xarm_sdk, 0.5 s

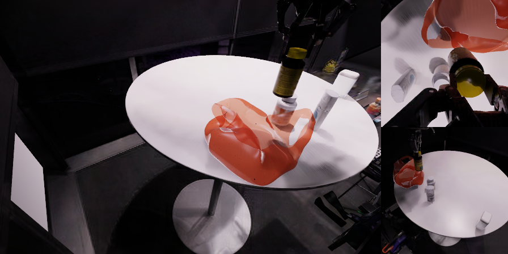R 509 88 236, -3 3 -100, 79 61 -1, 39. Camera 282 521 350, 64 -44 -63, -54 -84 4
arm.set_servo_cartesian([509.4, 88.3, 235.6, -179.6, -2.4, 127.9])
arm.set_gripper_position(378)

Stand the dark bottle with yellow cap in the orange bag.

arm.set_servo_cartesian([485.4, 182.4, 228.4, -180.0, -0.1, 116.9])
arm.set_gripper_position(0)
